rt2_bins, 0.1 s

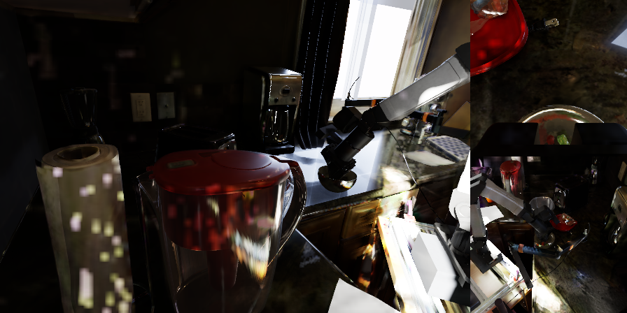R 286 -206 32, 47 -21 -85, -40 -92 0, 6. Camera 341 606 398, 32 -88 -36, -93 -35 4

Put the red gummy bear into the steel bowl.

0 128 128 128 128 128 128 188
